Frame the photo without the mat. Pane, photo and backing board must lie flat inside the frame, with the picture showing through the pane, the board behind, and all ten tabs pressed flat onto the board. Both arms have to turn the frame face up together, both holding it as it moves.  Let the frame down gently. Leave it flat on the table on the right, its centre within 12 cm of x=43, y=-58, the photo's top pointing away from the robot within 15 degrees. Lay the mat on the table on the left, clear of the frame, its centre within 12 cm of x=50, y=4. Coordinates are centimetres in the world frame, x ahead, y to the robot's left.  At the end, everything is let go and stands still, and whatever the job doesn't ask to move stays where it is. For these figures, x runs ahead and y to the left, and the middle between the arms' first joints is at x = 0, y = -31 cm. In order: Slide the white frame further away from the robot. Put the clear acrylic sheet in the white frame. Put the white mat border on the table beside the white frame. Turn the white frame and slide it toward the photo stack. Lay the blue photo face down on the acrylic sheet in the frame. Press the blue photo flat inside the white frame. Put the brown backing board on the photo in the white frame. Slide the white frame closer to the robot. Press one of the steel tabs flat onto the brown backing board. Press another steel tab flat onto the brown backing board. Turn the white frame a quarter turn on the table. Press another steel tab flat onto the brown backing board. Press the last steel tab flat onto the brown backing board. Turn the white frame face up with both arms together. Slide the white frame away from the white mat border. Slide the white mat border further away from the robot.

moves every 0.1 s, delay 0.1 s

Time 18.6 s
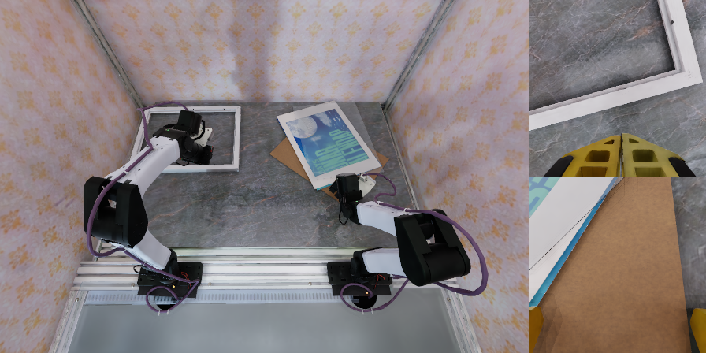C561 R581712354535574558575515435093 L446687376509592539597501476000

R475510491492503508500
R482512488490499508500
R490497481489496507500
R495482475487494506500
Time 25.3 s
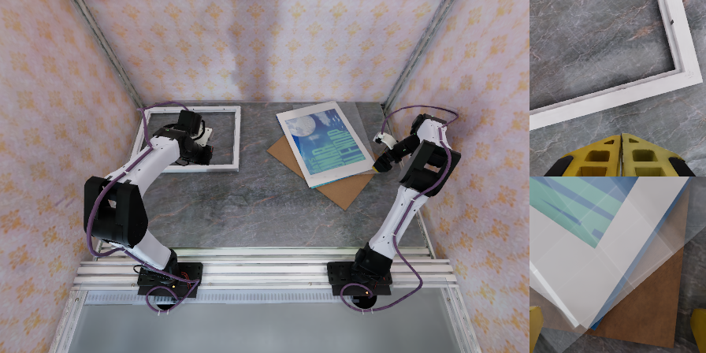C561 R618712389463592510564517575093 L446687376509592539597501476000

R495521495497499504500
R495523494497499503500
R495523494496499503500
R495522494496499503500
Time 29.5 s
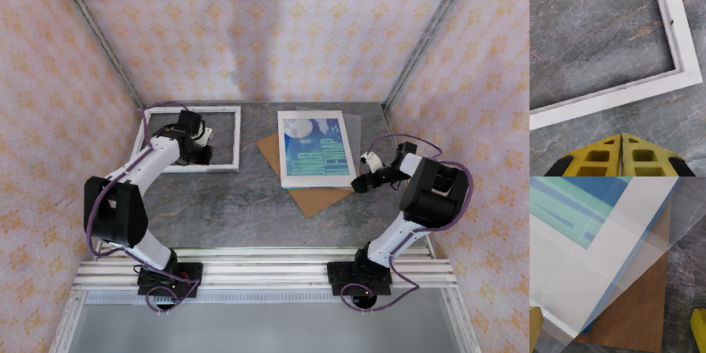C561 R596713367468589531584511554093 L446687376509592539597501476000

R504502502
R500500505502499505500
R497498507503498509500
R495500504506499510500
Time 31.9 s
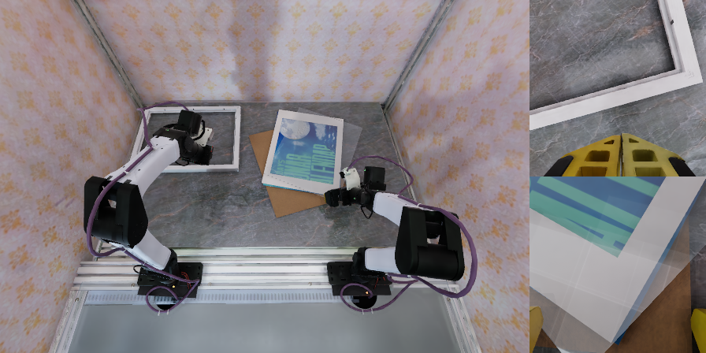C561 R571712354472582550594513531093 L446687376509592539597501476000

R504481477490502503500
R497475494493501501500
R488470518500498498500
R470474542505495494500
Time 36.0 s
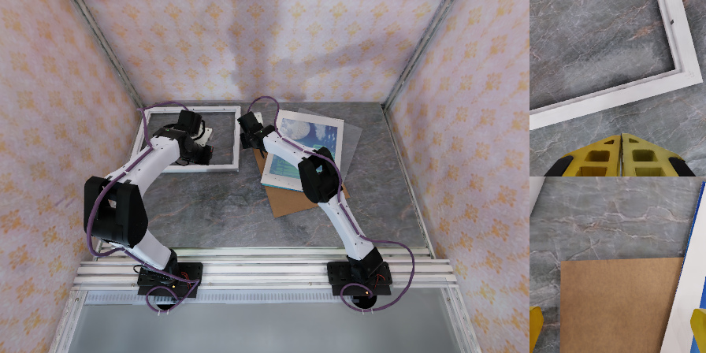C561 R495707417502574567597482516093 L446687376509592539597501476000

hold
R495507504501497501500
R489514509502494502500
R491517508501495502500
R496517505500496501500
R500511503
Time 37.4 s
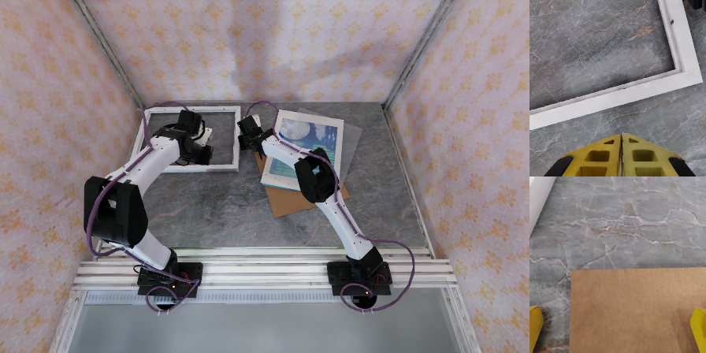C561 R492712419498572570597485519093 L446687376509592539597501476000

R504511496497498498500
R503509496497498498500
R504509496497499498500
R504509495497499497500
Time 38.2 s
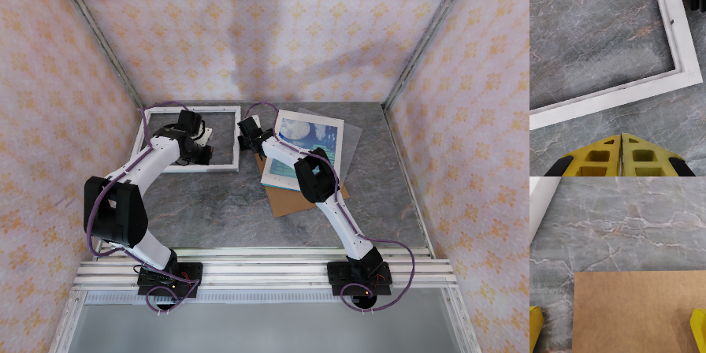C561 R492712420496571571597485520093 L446687376509592539597501476000

R505508494496500497500
R505508494496500497500
R505507495497500497500
R505507495497500498500
R504507495497500498500
R504507495497500498500
R504507495497500497500
R504506495497500497500
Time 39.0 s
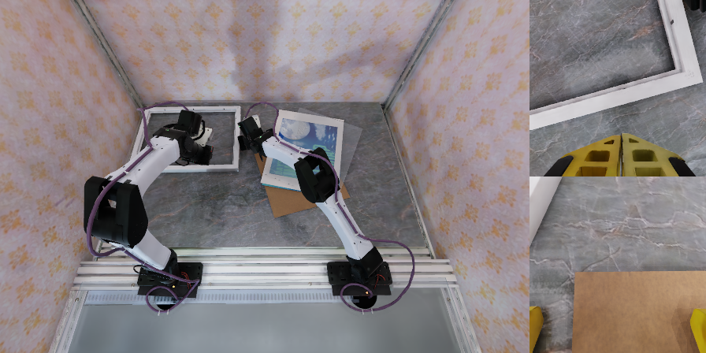C561 R492712420496571571597486520093 L446687376509592538597501476000

R504506496497500497500
R504506496497500497500
R504506496497500497500
R504506496497500497500
R504506496497500498500
R504506496497500498500
R508508497497500498500
R512509499497499497500
R517510501497501497500
R521510505498503497500
R527509509498505497500
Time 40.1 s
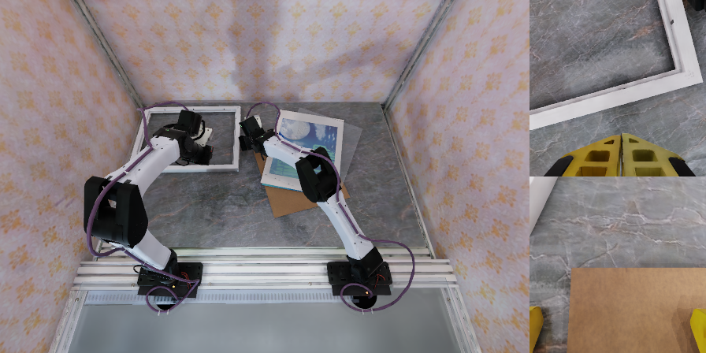C561 R493712419494572569597487521093 L446687376509592538597501476000

R534509512499507496500
R541509516500509496500
R547509518500511496500
R550508520500512496500
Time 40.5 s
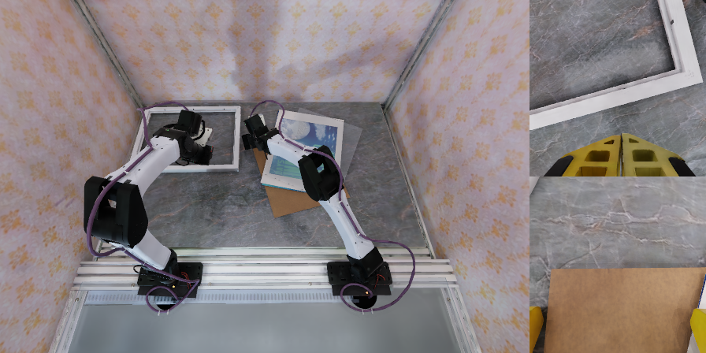C561 R497713421494573568597488520093 L446687376509592538597501476000

R552508520501512495500
R554508520501513494500
R555507519501514494500
R555507518501514494500
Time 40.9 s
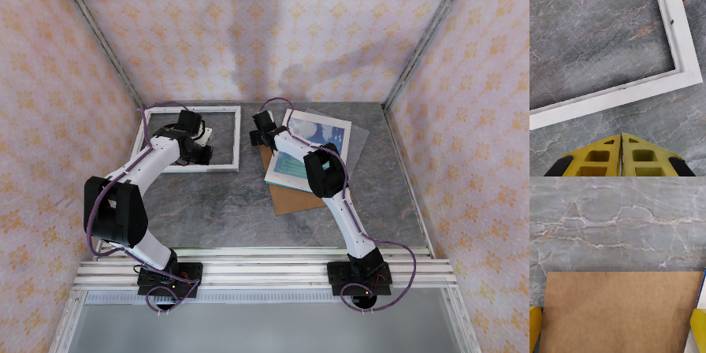C561 R505713425497574568598490515093 L446687376509592538597501476000

R553508516501513494500
R550507514501512493500
R547507513501512493500
R541509507500511492500
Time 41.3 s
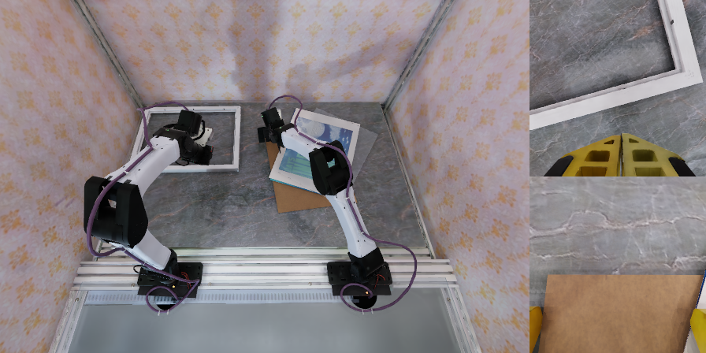C561 R513713428501574567599490510093 L446687376509592538597501476000

R537512502498510492500
R526495500498509492500
R518478499498508492500
R524471493496507495493
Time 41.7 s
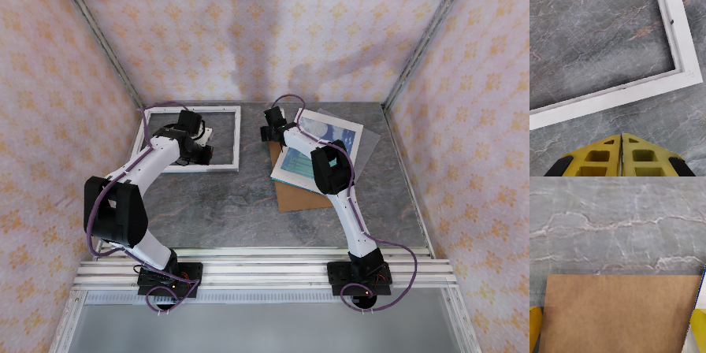C561 R516713428503575566599489508093 L446687376509592538597501476000

R527464491498504499493
R541464481494502506484
R553463473489501511488
R561462471488503517481 L500500501
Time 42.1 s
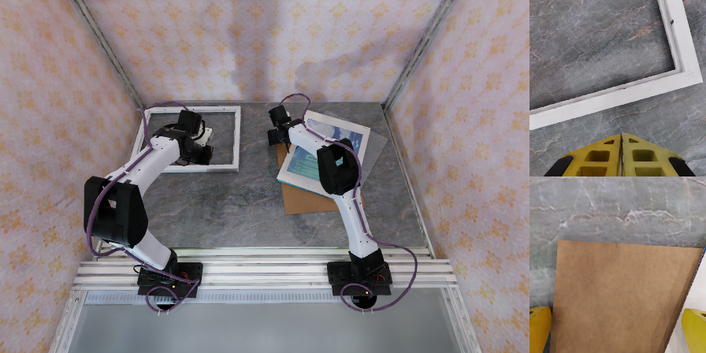C561 R525713418507585553599487509078 L446687376509592538597501476000

R560461474490504520487 L500499502501500500500
R556460475493506523481 L515500508503504500514
R550459477495507525487 L529502514505507499506
R545460480498509527481 L550504523508511498505
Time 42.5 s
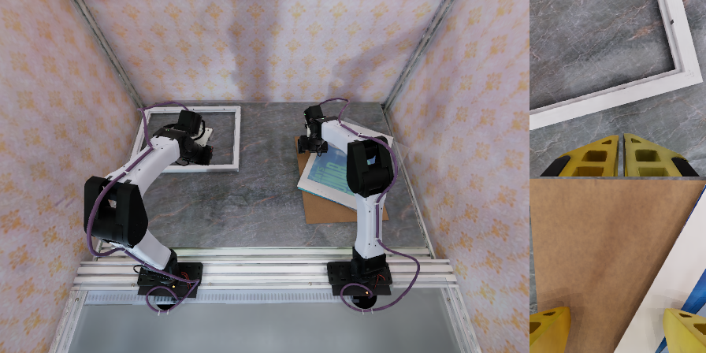C561 R551712402498596528600502502054 L447688376509592538597501475005

R548464480498512527487 L567503530512514497500
R547462485502515529483 L576500535515515495507
R548461487505517530489 L579499536516514494505
R550462489508520530494 L578499537515512493507
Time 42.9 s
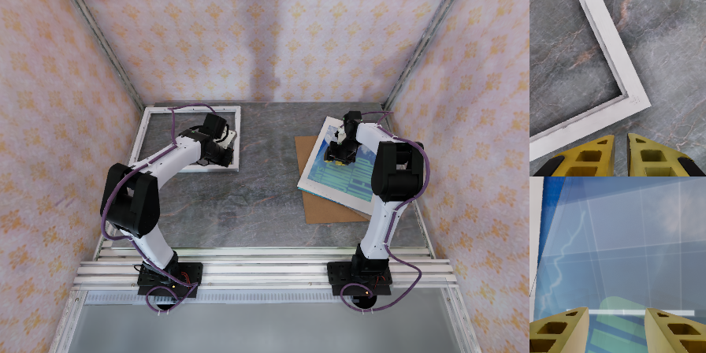C561 R571711385478597511595524481031 L467693380517590540591501459009

R553460494512522529500 L578499537515511493505
R557465499517523524500 L578499535514510492507
R561472502520524519500 L579500534514509492505
R551486504519520509500 L579501533513508492507
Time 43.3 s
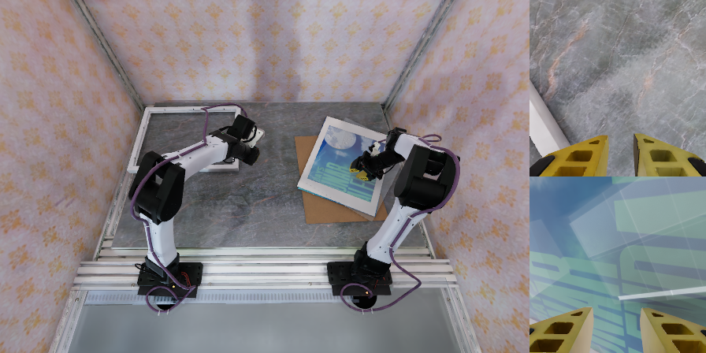C561 R591709372454588514575547452028 L490697387527586544584501446017

R543497508517515500500 L579501532512507492505
R530498518516507494500 L577502531511506492500
R525497524514503489500 L576503530511505492500
R522497525512501488500 L573506528510505492500
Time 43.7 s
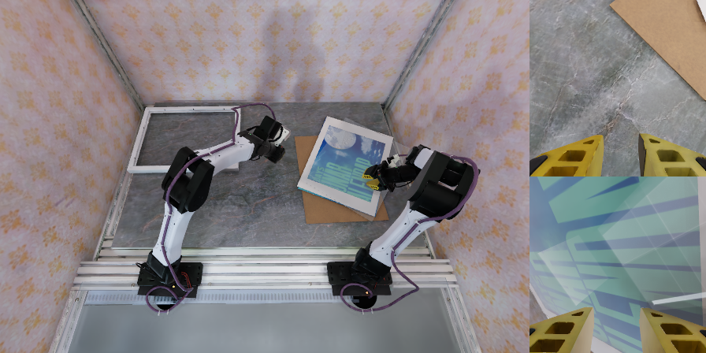C561 R599709366446580526558558443027 L515702395537580547578500437023

R522497525511501487500 L570510525509504493500
R522497525511501487500 L560512522507503494500
R522497525511501487500 L551514520506502495500
R522497525511501487500 L529510513503500497500
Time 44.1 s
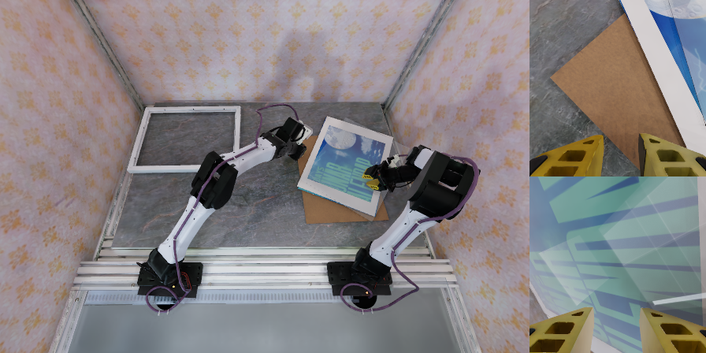C561 R599709366446580527558559443027 L537706402546574550573500432023

R522497525511501487500 L512507507
R522497525511501487500 L501504502
R522497525511501487500 L501500503
R522497525511501487500 L501499504
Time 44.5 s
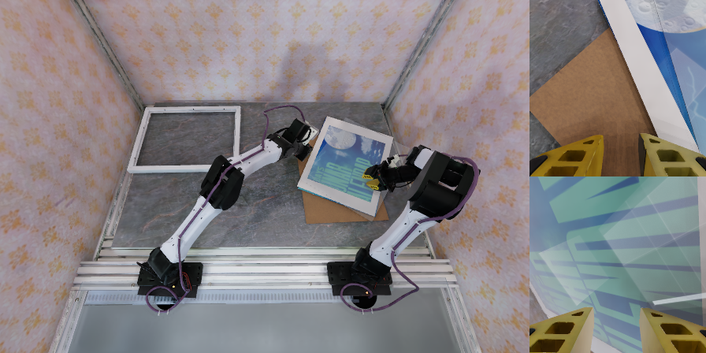C561 R599709366446580527558559443027 L542709404548573550572500431023

R521497524511501487500 L501500503
R520497523510501488500 L501502502
R520497523510501489500 L500504501
R518497522510501490500 L501503500
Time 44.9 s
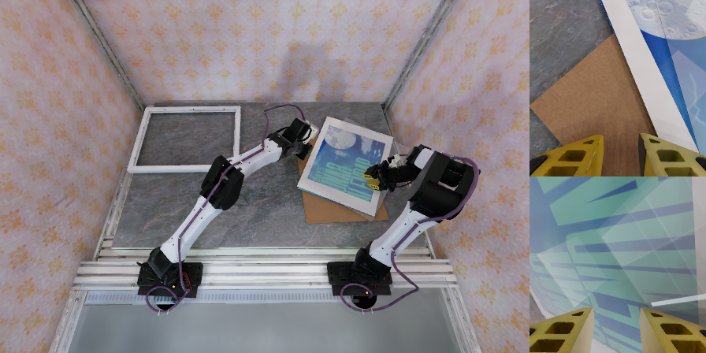C561 R599709367447580527559558444027 L542708405547572551574500432023

R517497521510501490500
R515497520509501492500
R513497518508501494500
R509497515507501496500
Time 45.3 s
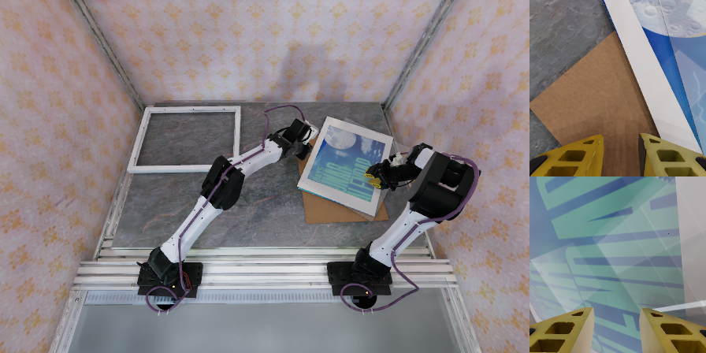C561 R602709368451582529562556445027 L542709405547572551574500432023

R508497514507500497500
R507497514506500497500
R507497513506500497500
R506497513506500497500
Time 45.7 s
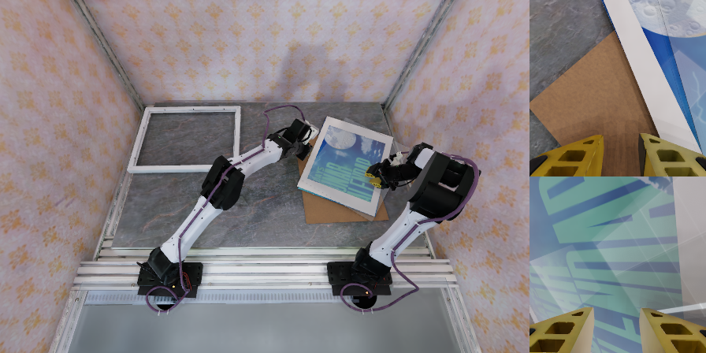C561 R602709369452583530563556446027 L542709405547572551574500432023

R507497513506500497500
R505497512505500498500
R503497509504500499500
R500497506503500501500
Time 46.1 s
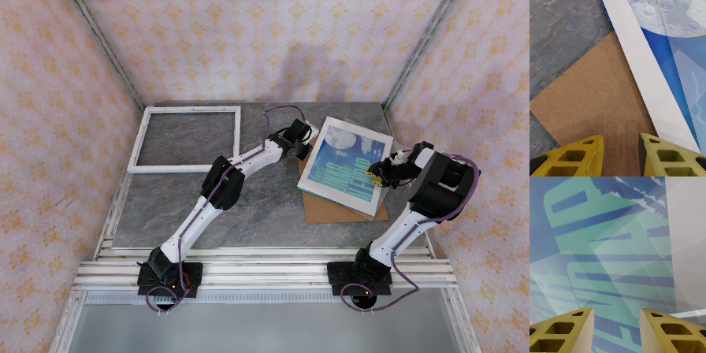C561 R604710371456583532565555447027 L542709405547572551574500432023

R498497504
R497497502501500503500
R496497500500500503500
R496497500500500503500
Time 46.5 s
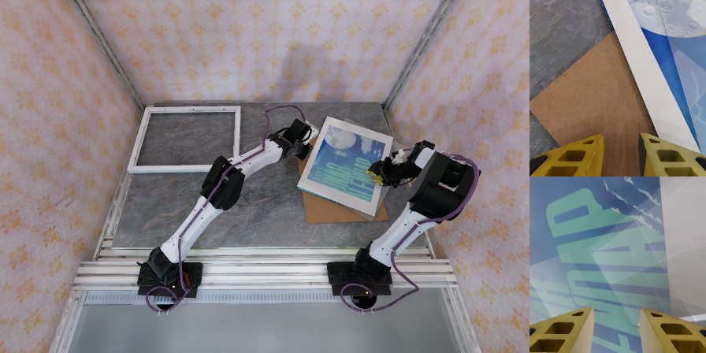C561 R605710372457584534566555448027 L542709405547572551574500432023

R496498500500500503500
R496498500500500503500
R496498500
R496498500
R497499500
R497499499
R498500499
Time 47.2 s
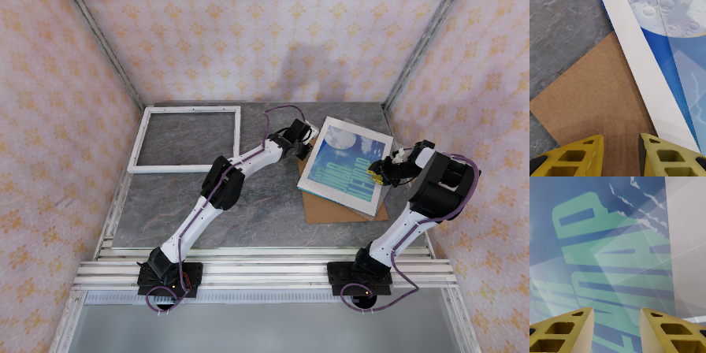C561 R605709372456583535565556449027 L542709405547572551574500432023

R498500498
R499500498
R499500498
R499500498
R499500498
R499500498
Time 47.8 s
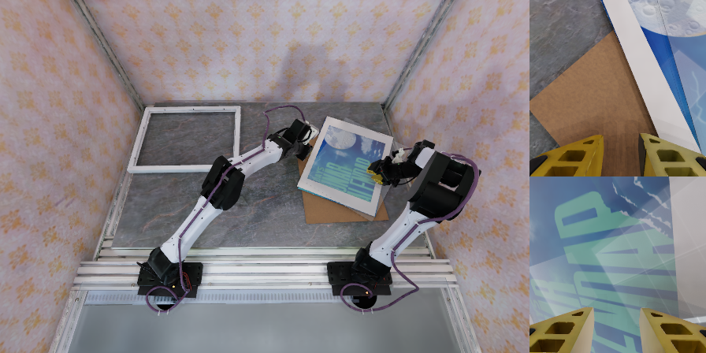C561 R605709372456583535565556449027 L542709405547572551574500432023

hold
hold
hold
hold
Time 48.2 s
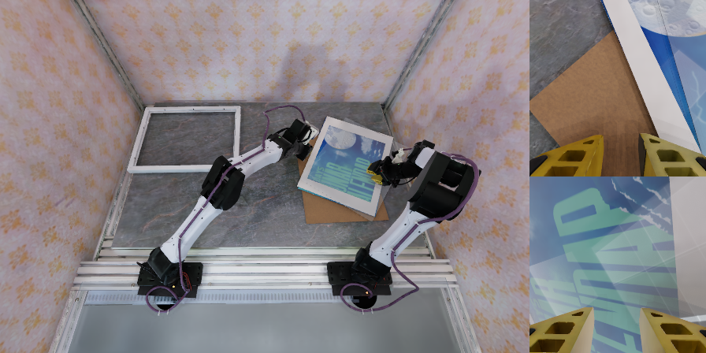C561 R604709372455583534565556448027 L542709405547572551574500432023

R501492489507491494516
R502484479514482489516
R502482463521473481529
R505482452526468475521
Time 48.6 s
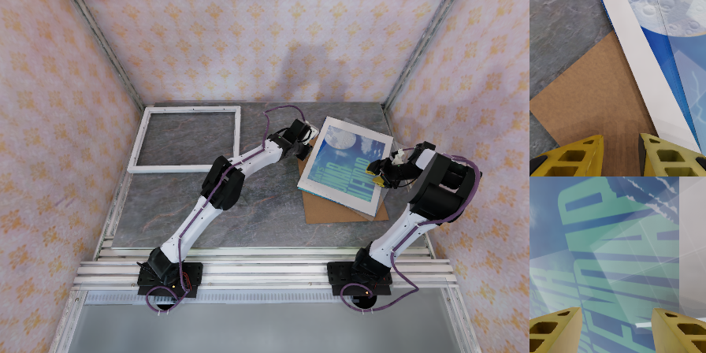C561 R604708369455582535570557456047 L542709405547572551574500432023

R506486448528465471532
R508491450530464468522
R510497450528467466520
R510500449527470464509
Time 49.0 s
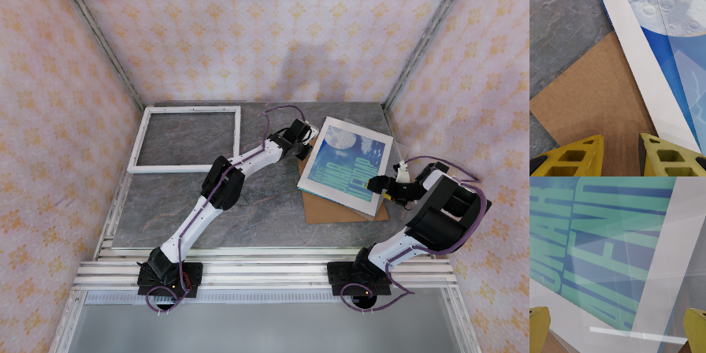C561 R604705350462582542588546489086 L542709405547572551574500432023

R508508453520481470505
R506515457514491477500
R505513475509495485500
R505507491506495489500
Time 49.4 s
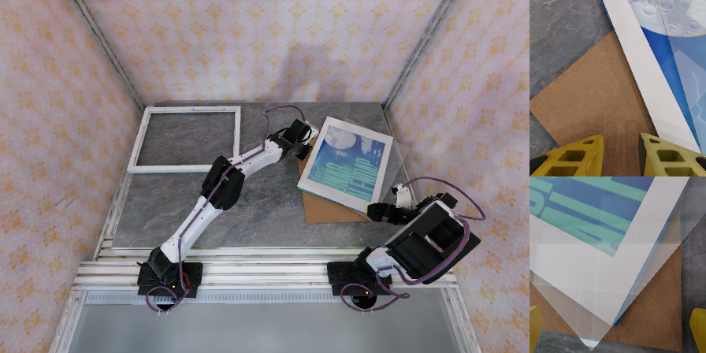C561 R604708332473582550596528505092 L542709405547572551574500432023

R507499503506494490500
R506498504505496492500
R504499503504497493500
R503499503504497494500
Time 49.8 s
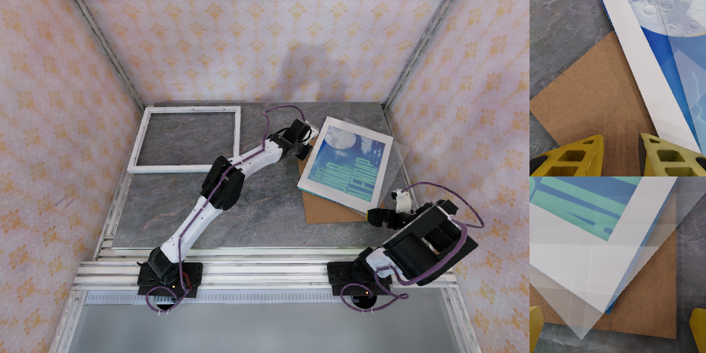C561 R605709331476582552597523508092 L542709405547572551574500432023

R502499502503498495500
R502499501502498497500
hold
hold
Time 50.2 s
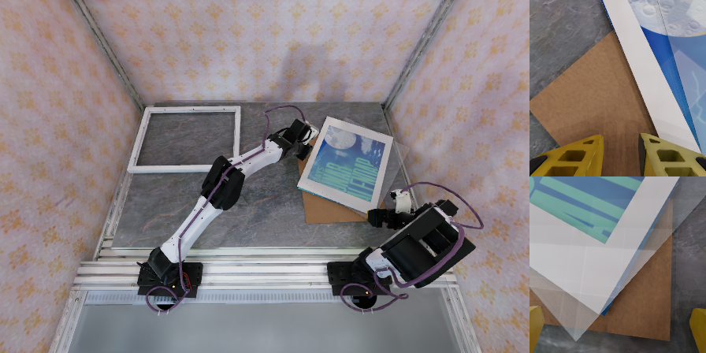C561 R606709331479582553598519510092 L542709405547572551574500432023

hold
hold
R501504502501501500500
R504508504501502499500
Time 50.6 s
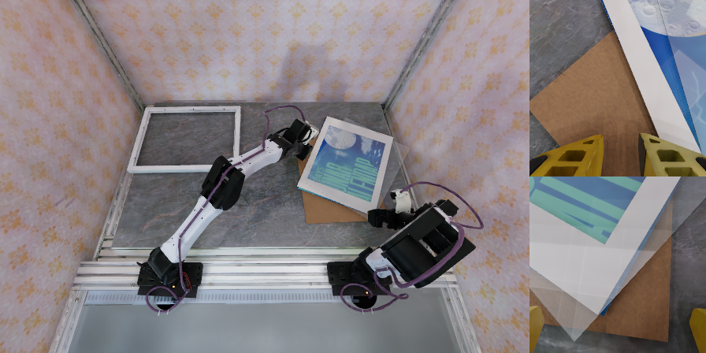C561 R606709331479582553598518511092 L542709405547572551574500432023

R502511504
R501512502
R498512501499502502500
R497512500498502503500
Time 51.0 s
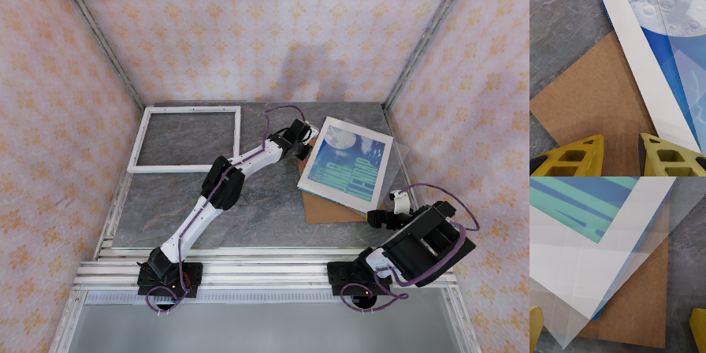C561 R606711332481581555598515512092 L542709405547572551574500432023

R496509500498502503500
R494508499498503504500
R491508498497504505500
R490507497496504505500
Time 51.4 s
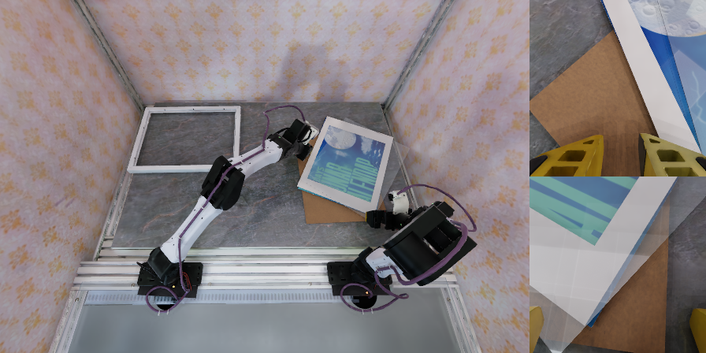C561 R607712333482581556598513512092 L542709405547572551574500432023

R485507496495507506500
R481507495495510506500
R476508493494513506500
R475508492493515506500
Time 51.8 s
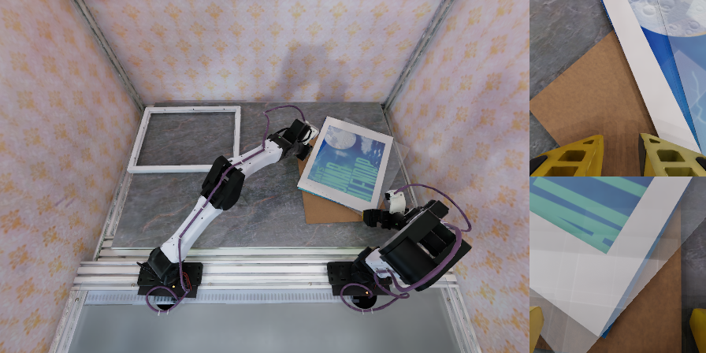C561 R603712334483580558599514510092 L542709405547572551574500432023

R473508492492517507500
R471509492492519507500
R471509493493520507500
R473509493493521506500
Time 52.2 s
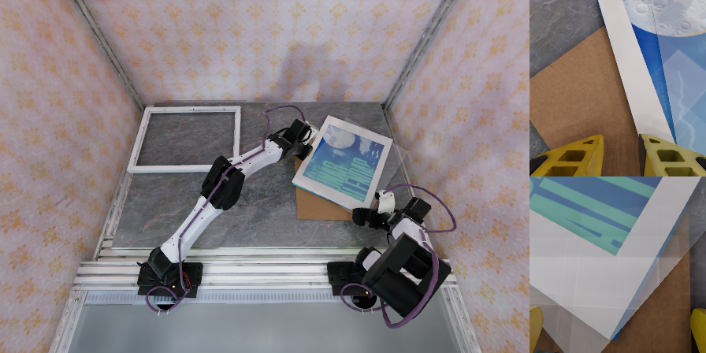C561 R594712334487580559599514502092 L542709405547572551574500432023

R476509494493523506500
R477509495494523505500
R478509497495523505500
R479508499496523504500
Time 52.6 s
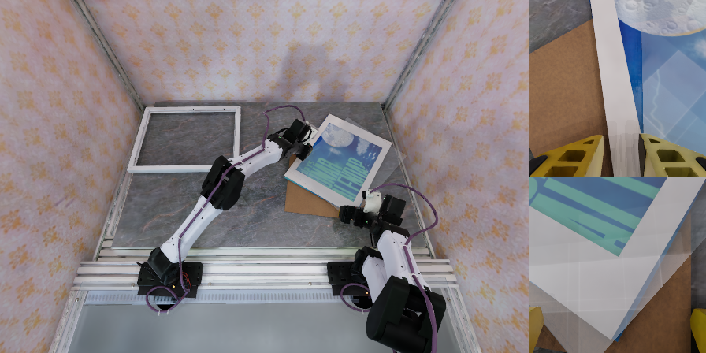C561 R583712335491580560599515494093 L542709405547572551574500432023

R481506501497522504500
R482504503498520503500
R485504502498517503500
R486505501498513502500
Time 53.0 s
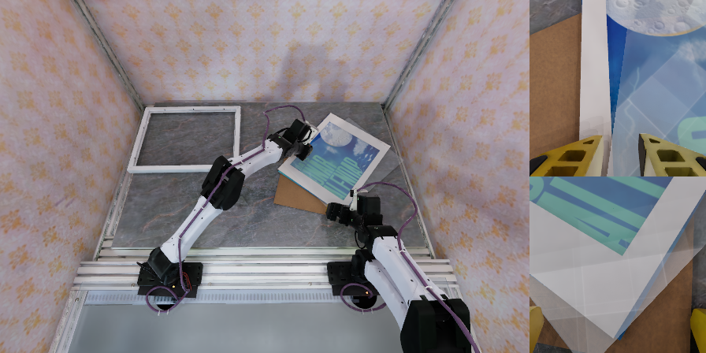C561 R572712336495580560598517487093 L542709405547572551574500432023

R492509494494508502500
R495513486490503501500
R501498482489501503500 L499501499500500501500
R504484479489500505500 L498503498499500502500
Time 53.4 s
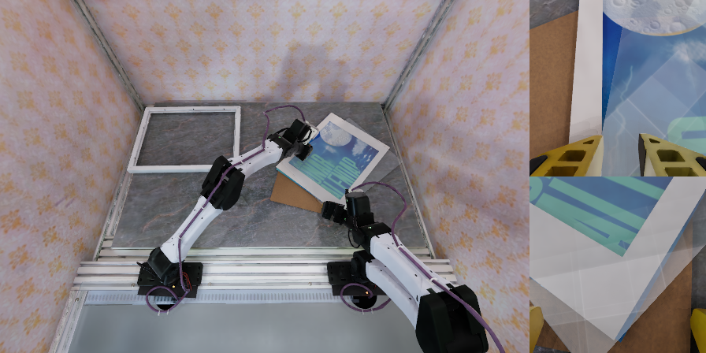C561 R570712337498580560597516483093 L542709405547572551574500432023

R513473495487508513480 L501501493498501503500
R521464516489517518480 L504499489497502503500
R532470536487523526463 L504499490497502503500
R536482542486523532473 L503497492498502503500
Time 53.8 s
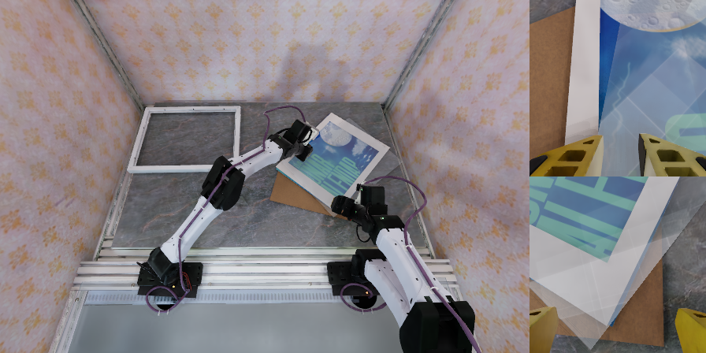C561 R575703338493585553591527469067 L542709403546573550573500432023

R545492547488524537467 L502496496
R549493552493522539480 L499499498
R549505547497519532489
R547519539497516525500
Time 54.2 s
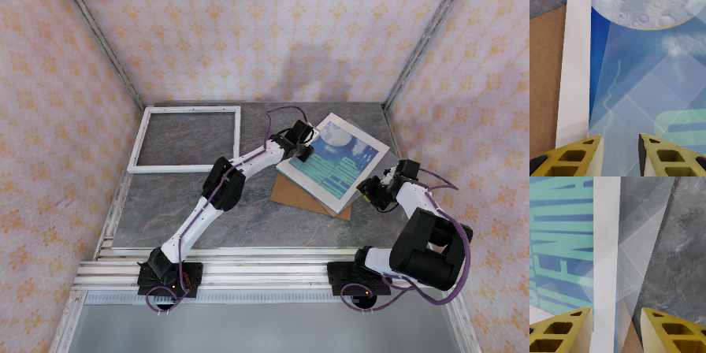C561 R593703352476587543564547440028 L543709402546574549573500431023

R527518522498509516500
R513507514500505508500 L500502499
R505495510502502503500 L499505499
R505493510 L499507499
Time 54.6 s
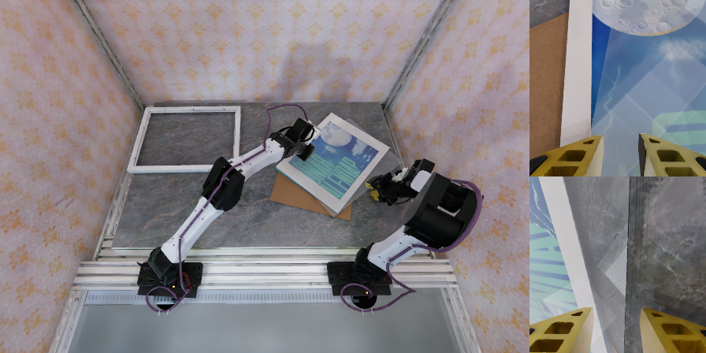C561 R601710357466584542549555432028 L543707402546574549572501431023

R506494509 L499508499
R505496507 L500507499
R504499504 L500507499
R502501501 L500506499
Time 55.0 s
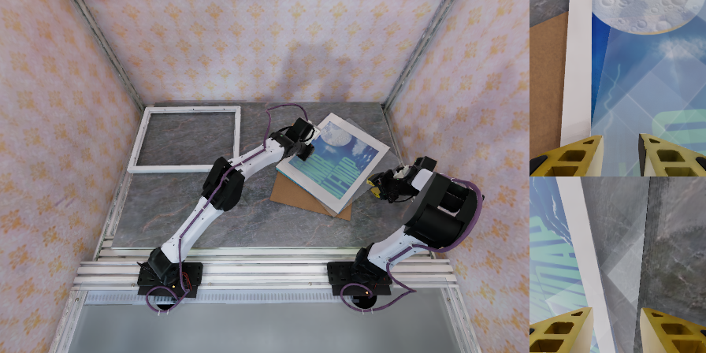C561 R602708360466583545549556434028 L543707402546574549572501431023

R501503500 L500504500
R501503499
hold
hold
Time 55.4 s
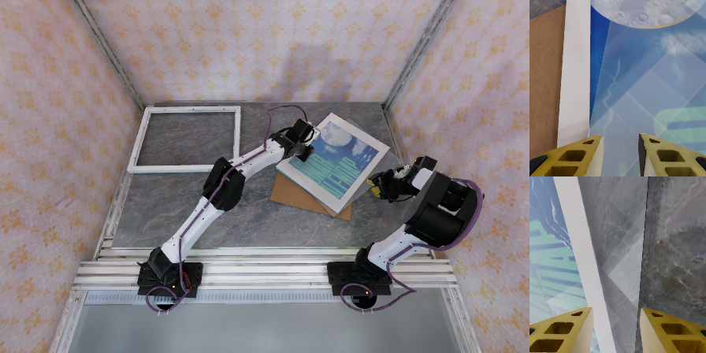C561 R602708360466583545548556433028 L543708402545575548572501431023

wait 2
R502505498502499500500 L507504499
R504509496504498500500 L513509497501499499500
R503512496503499500500 L513512496
R499513496 L508512496501499499500
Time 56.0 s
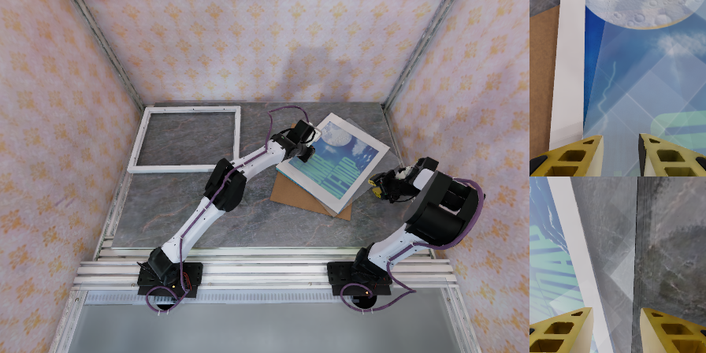C561 R604709360466582546546557432028 L545711401546575548571501430023

R495512496 L503506500501498498500
R495511497501497499500 L498508502501498498500
R495511497 L494511502
R495512496500497500500 L491514499498497501500
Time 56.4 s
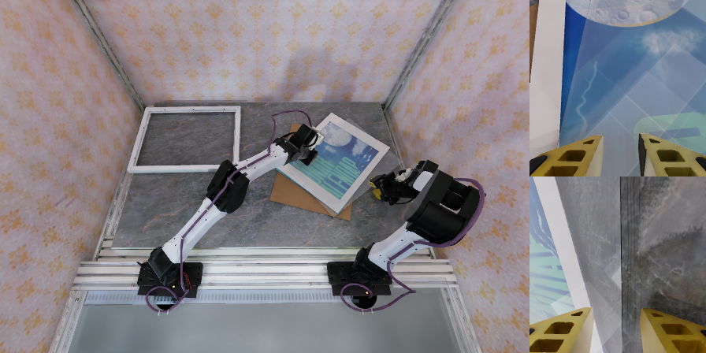C561 R604711359466582547546558432028 L548712401548573549571501429023

R494511495 L489514496496498503500
R494509495 L488514495496498504500
R494507495 L488514495496498504500
R494507495 L488514495495498504500
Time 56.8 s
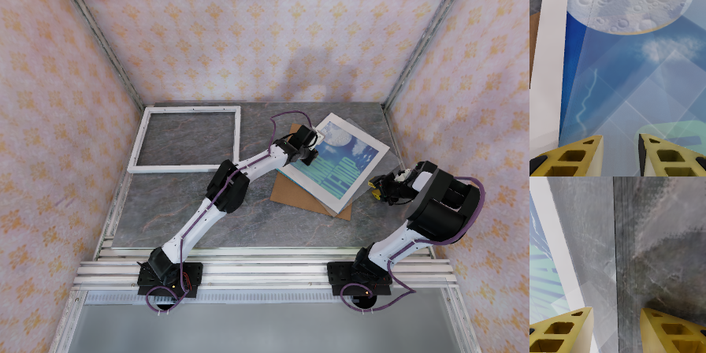C561 R604712359466582546546558432028 L549712401549571550571501429023

R494507495 L487514494495498504500
R495507494 L487514494495498504500
R496507494 L488514494495498504500
R497507493497499499500 L490513494495498505500
